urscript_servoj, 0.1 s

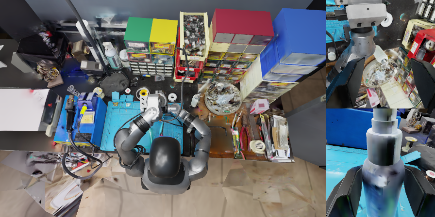R joints -81 -27 65 24 65 -6 40, 302 135 110, -5 99 -11, 99 6 12, 43. L joints -169 36 -123 22 111 -48 73, 301 26 258, 45 -18 -88, 89 9 44, 54. Camera -30 11 1007, 36 2 -93, 5 -100 0
servoj([-1.4153, -0.4701, 1.1349, 0.4203, 1.1303, -0.1079, 0.7020]) # right
rq_move(122) # right
servoj([-2.9424, 0.6356, -2.1468, 0.3777, 1.9384, -0.8357, 1.2720]) # left
rq_move(86) # left

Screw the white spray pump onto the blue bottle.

servoj([-1.3871, -0.2732, 1.0909, 0.3851, 1.1114, -0.0022, 0.5402]) # right
rq_move(175) # right
servoj([-2.9740, 0.6062, -2.2510, 0.3990, 1.8556, -0.7666, 1.2695]) # left
rq_move(82) # left
